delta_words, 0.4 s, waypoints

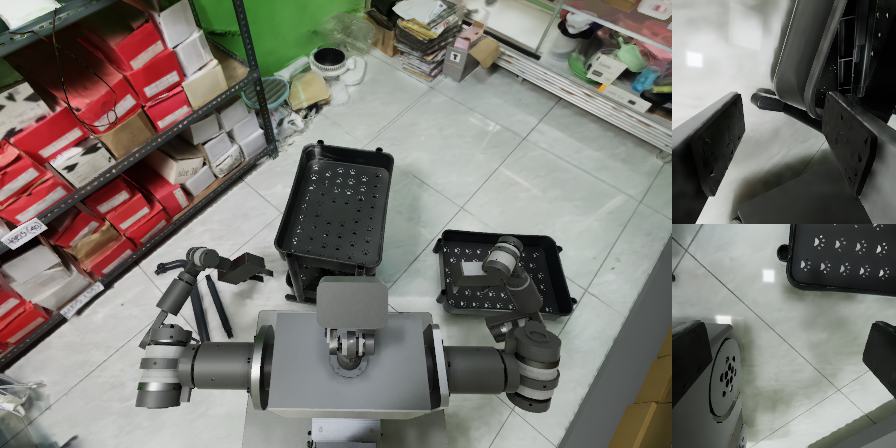R 425 1102 423, -2 100 1, 100 2 2, 86. L -274 1270 535, 59 80 10, 78 -60 16, 45. Camera 1430, 0 86 52, 100 0 0

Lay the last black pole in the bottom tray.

R right 0 L left 122 down 60 near 66 tipnear 6 ccw 11 tipleft 23 open 1
